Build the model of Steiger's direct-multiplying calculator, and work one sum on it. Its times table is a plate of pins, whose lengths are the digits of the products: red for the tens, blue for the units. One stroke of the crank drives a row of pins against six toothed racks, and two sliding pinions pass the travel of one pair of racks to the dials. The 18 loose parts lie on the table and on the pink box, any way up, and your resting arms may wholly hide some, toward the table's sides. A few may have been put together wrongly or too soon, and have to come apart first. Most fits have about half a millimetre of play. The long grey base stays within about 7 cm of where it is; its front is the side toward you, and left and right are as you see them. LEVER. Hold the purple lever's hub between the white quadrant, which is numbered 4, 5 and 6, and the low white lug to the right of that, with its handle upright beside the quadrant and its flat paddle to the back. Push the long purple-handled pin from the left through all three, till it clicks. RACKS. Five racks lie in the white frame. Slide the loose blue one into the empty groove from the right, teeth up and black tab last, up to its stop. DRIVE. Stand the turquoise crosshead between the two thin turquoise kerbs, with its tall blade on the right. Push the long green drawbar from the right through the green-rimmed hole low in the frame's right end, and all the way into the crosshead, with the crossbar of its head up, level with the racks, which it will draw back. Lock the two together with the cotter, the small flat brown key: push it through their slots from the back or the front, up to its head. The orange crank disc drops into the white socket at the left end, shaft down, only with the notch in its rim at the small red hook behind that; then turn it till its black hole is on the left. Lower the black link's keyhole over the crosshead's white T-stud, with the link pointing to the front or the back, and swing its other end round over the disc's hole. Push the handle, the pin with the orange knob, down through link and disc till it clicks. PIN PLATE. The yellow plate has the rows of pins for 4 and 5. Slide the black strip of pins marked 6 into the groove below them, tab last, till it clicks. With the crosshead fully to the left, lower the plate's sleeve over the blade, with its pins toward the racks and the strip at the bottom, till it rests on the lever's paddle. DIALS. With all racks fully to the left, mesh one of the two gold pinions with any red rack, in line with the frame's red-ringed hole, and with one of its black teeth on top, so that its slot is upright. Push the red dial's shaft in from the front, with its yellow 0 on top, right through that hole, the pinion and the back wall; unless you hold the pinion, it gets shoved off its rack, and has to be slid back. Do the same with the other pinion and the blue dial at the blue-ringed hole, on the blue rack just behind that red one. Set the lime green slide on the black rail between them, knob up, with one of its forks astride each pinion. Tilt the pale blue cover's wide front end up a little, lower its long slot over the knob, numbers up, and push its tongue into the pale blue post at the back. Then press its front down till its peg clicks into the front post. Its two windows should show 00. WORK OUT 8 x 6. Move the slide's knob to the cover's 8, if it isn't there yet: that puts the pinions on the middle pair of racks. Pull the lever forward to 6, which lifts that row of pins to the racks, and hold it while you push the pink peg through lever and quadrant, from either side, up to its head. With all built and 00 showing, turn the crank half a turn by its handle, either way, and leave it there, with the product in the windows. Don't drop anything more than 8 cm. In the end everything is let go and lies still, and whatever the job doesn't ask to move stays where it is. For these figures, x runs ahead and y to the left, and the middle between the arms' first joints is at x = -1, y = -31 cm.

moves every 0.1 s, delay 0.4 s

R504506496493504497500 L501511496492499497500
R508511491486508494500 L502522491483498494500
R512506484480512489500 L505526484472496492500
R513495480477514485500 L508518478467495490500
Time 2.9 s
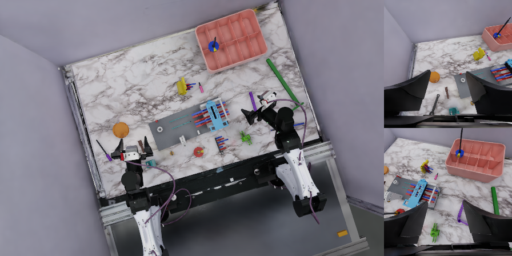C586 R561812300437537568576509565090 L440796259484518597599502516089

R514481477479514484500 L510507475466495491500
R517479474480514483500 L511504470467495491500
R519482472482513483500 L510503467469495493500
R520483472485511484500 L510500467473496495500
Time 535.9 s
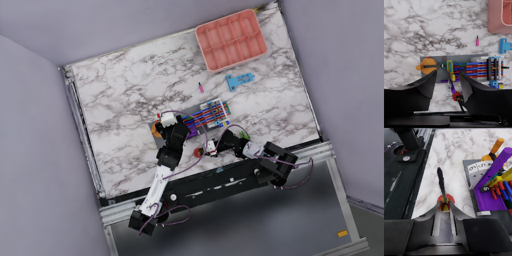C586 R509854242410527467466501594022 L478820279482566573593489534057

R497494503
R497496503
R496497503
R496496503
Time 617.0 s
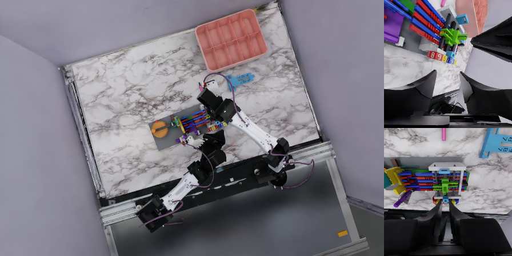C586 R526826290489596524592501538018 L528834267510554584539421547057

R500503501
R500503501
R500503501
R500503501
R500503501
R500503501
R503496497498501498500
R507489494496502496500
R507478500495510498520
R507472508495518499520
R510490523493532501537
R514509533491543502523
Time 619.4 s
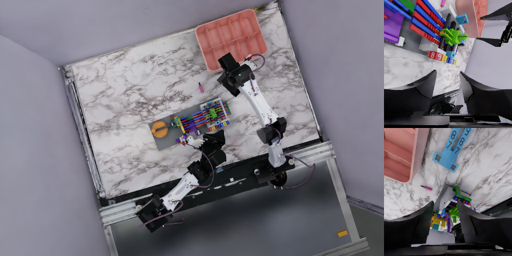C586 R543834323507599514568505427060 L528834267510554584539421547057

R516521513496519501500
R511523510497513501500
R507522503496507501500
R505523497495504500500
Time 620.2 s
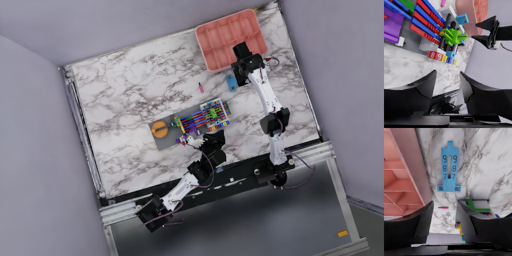C586 R553843334511599509534504406060 L528834267510554584539421547057

R503510494495501501500
R503509494495501500500
R501506495496501501500
R501506495497501500500
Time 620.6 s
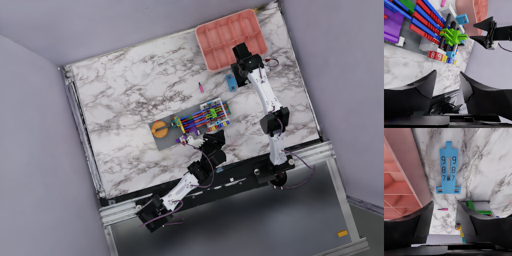C586 R553845334511599508534504406060 L528834267510554584539421547057

R501506496497501500500
R501505496
R501502498
hold
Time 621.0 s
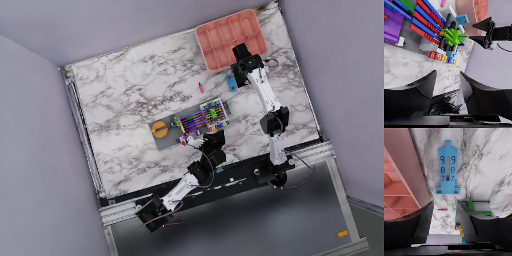C586 R553846333510599506534503406060 L528834267510554584539421547057

hold
hold
R500504502500500500500
R500508505502500500500
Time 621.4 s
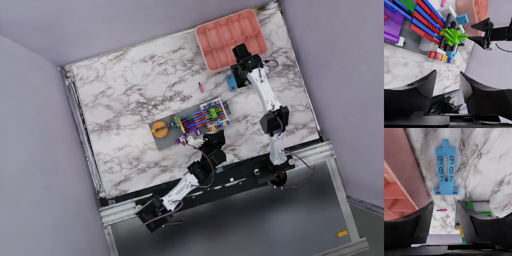C586 R553848333510599505533501406060 L528834267510554584539421547057

R501516506
R501522507503500500500
R501523509504500500500
R501522511505500500500
R500518511506500500500
R501516510505500500500
R501511509504500500500
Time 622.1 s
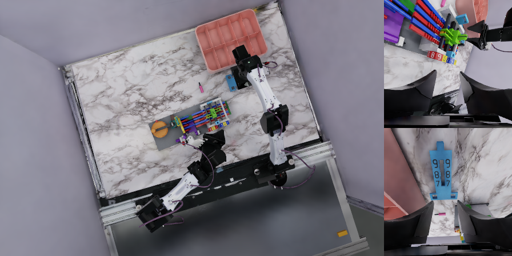C586 R555853331512599501533497406060 L528834267510554584539421547057

R501507509504500500500
R501505507503499500500
R501504506503499500500
R500503505503499499500
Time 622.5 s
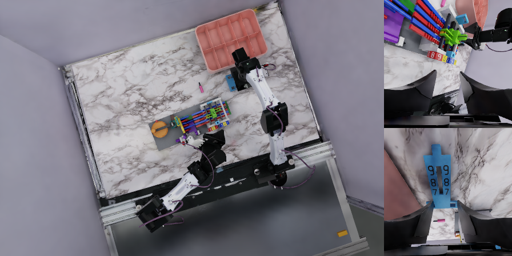C586 R555860331512599501532497405060 L528834267510554584539421547057

R500503505503499499500
R500503505503499499500
R501503506503499499500
R501503505503499499500
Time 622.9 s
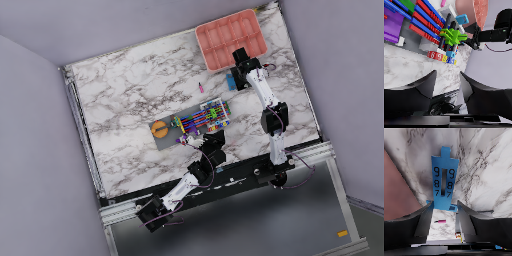C586 R555861331512599502532498405060 L528834267510554584539421547057

R501501504
R500498504
R500496503
R500496501
R499496501
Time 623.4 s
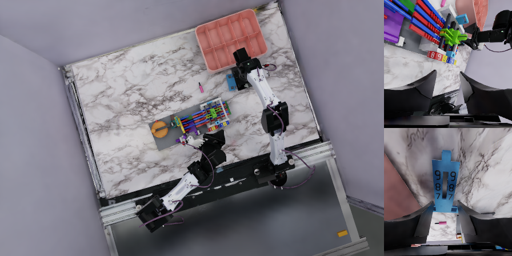C586 R556862332512599503531499405060 L528834267510554584539421547057

R499496501
R498496500
R498496500
R498496501
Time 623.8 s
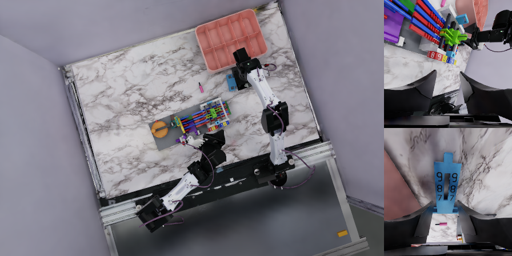C586 R557862333512599504531500405060 L528834267510554584539421547057

R498496501
R497496500
R496496499
R496497498
R497497498
R499498499
hold
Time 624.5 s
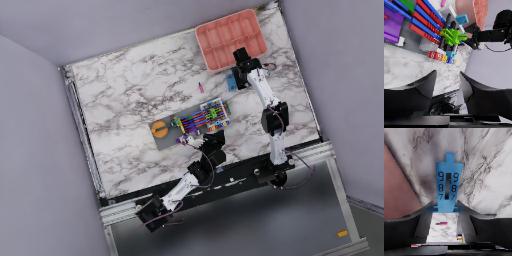C586 R556862333512599505532500405060 L528834267510554584539421547057

hold
hold
hold
hold
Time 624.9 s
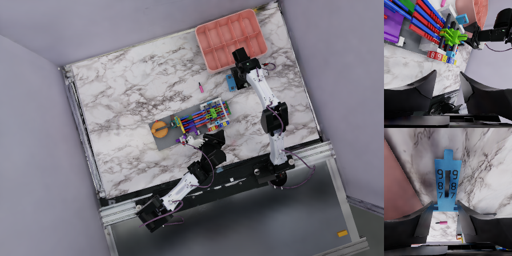C586 R555861333512599505532501405060 L528834267510554584539421547057

R500500499499500500460
R500500500500500500460
R500501500500500500460
R500502499500500500460
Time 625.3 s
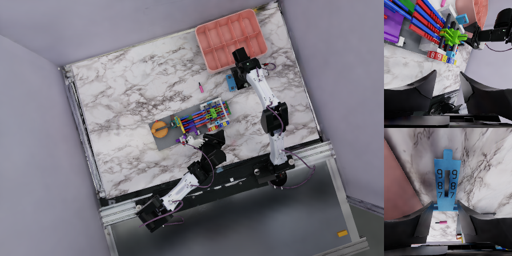C586 R556861333512599505532500405060 L528834267510554584539421547057

R500502500500500500460
R500502499500500500460
R500496499
R500491499
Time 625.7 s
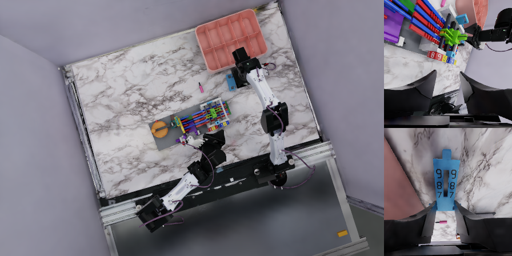C586 R556861333512599504532500405044 L528834267510554584539421547057

R500481499
R500471500
R500469500
R500474498
R502484495
R501489495
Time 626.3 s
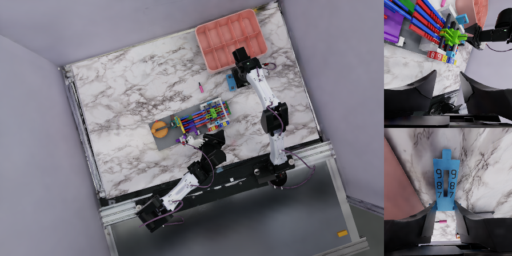C586 R556859333512599504532500405044 L528834267510554584539421547057

R501493497
R500494498
R500494499
R499494500
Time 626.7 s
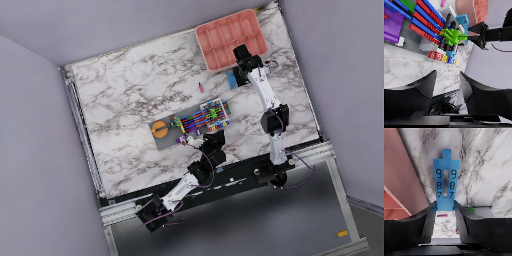C586 R555853333512599505532500405044 L528834267510554584539421547057

R499494500
R499494501
R499495500
R499496500
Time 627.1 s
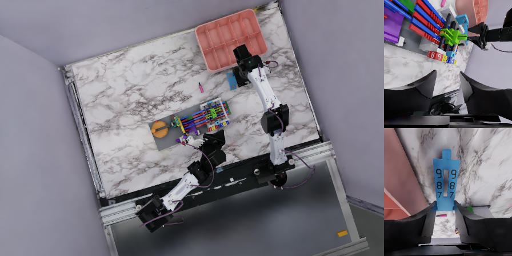C586 R556853333513599504533499405044 L528834267510554584539421547057

R500497500
R500497501
R500497501
R500497501
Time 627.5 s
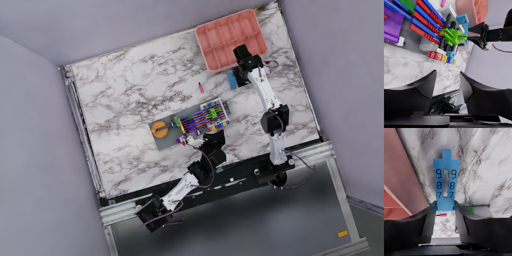C586 R555852333513599504533499405044 L528834267510554584539421547057

R500497501
R500497501
R500497501
R500498501
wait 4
R503494494499499500490 L505488507508499497500
R505488488 L511477513517497494500
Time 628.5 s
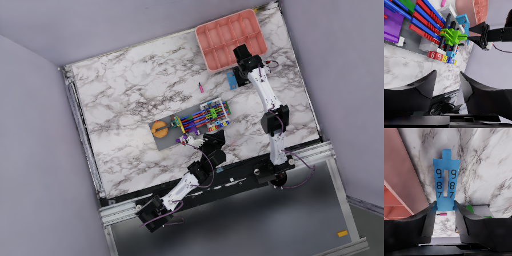C586 R555851333512599504533500405044 L528834267510554584539421547057

R503474475498492500490 L518466512527494489500
R501466463497486499490 L520461509534492487500
R488459452497470498490 L514467498533490486500
R474458446497457498490 L506469492531488485500
R466461444498447497490 L497471487526487484500
R465464445499444497490 L492474483523488484500
R469468449500443497490 L488480483517489487500
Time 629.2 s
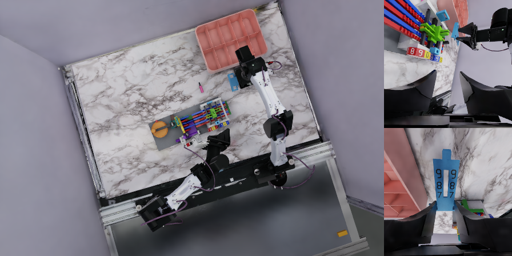C586 R555838327510599509540504409044 L537826269512530594530408526057

R473471451501444498490 L486487483513491489500
R476480452500445497490 L487495487508493493500
R477489453499445497490 L489501489505496497500
R480501457498449496490 L491505494502497500500
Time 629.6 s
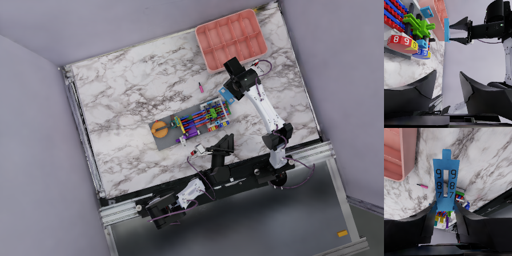C586 R542824310505599515580505440044 L539821264507508599516401507057

R482510459496452496490 L493506496
R486517463495457495490 L494506497
R487518467495461496490 L495507497500500503500
R486519474496466498490 L495508497500500503500
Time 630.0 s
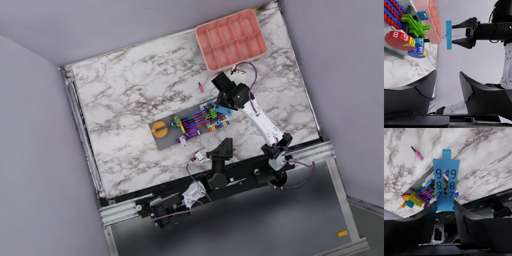C586 R535817297499598520598504481044 L538819261503501600509400501057

R486518479497470500490 L495508497500500504500
R487522486497478501490 L496508498500500504500
R488526491497484502490 L498505499
R492527494497491501490 L500502500
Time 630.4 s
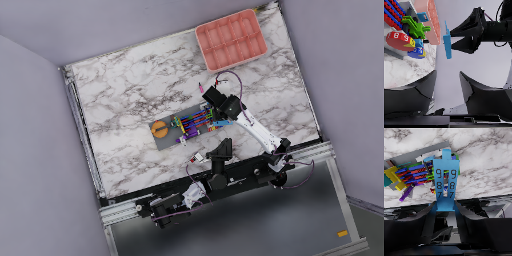C586 R533818285499599516598498521044 L537818260501500600507400500057

R494525496497494501490
R494519497497496502490
R493513499498497503490
R492510499498497503490
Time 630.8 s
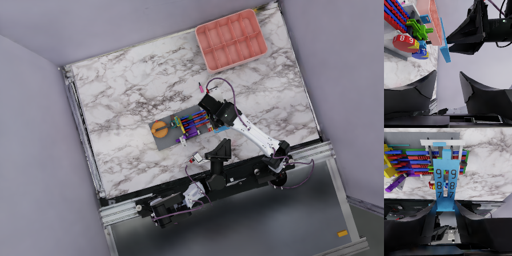C586 R531822279498599514592496540044 L536820260501500600511401500057

R493510499498497502490
R494510498497497502490
R494510498497497502490
R494510498497497501490
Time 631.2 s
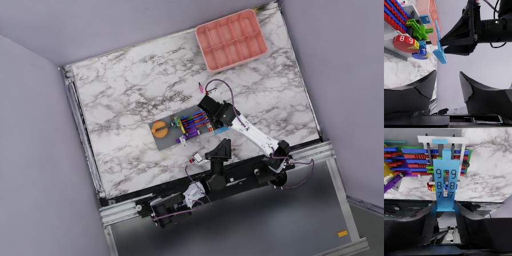C586 R532825279498599513591496541044 L536820260501500600511401500057

R496507499
R497505500
R499505500
R500505500
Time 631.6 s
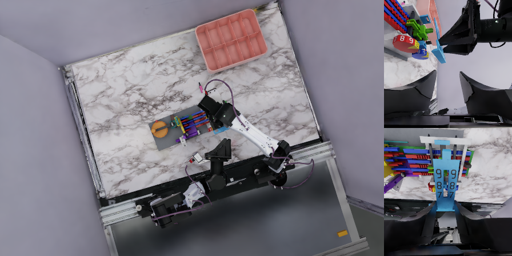C586 R531826279497599512591498542044 L536820260501500600511401500057

R500505500
R500505500
R501504500
R501503500
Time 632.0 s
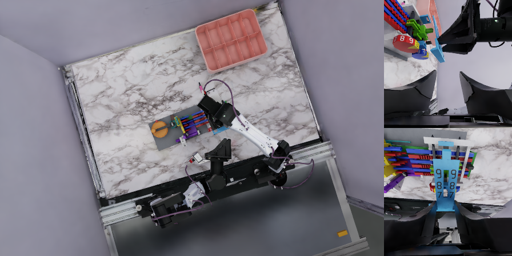C586 R530826279495599512590499544044 L536820260501500600511401500057

hold
hold
hold
R499502500501501501490
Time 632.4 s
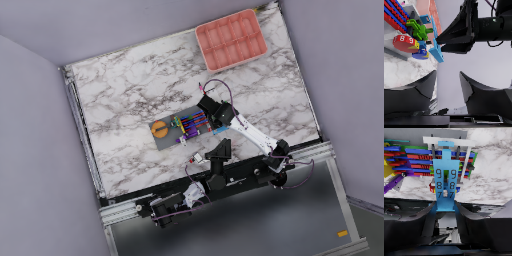C586 R530827279496599511590499544044 L536820260501500600511401500057

R498505501502501501490
R497507501
R496505502502500502490
R496504503503501502490
R498504503502501502490
R499504502
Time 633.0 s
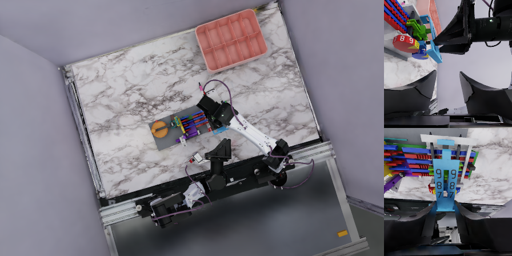C586 R530829278497599510590498544044 L536820260501500600511401500057

R500503501
hold
R499496502502501502490
R498493502503501502490
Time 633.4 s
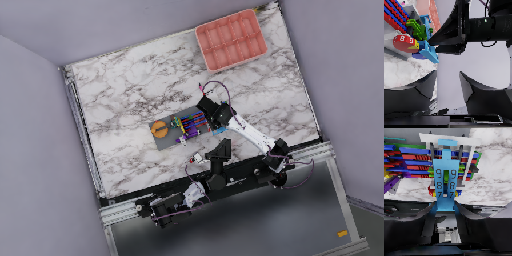C586 R530832278498599510590498544044 L536820260501500600511401500057

R498493502503501502490
R498493502503501502490
R499493502502501502490
R499493503502501502490
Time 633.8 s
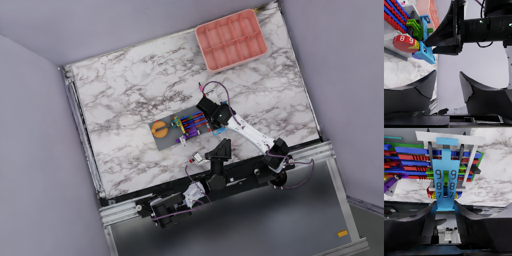C586 R530834278498600510590497544044 L536820260501500600511401500057

R499493503502501502490
R499493502502501502490
R499493502502501502490
R499494502502501502490
R500496502
R500498502
R500500502
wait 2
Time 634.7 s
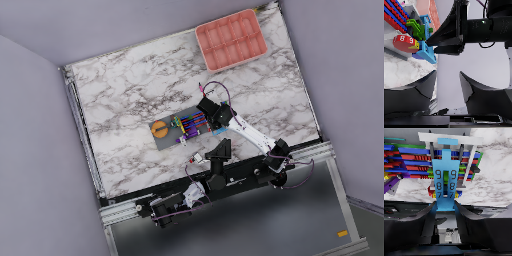C586 R530833278496599511590498544044 L536820260501500600511401500057

hold
R502500502499500498490
R503500502497501497490
R502500503496501497490
R502504504495501496490
R503509500495500495490
R505512498494500494490
R506511496495500495490
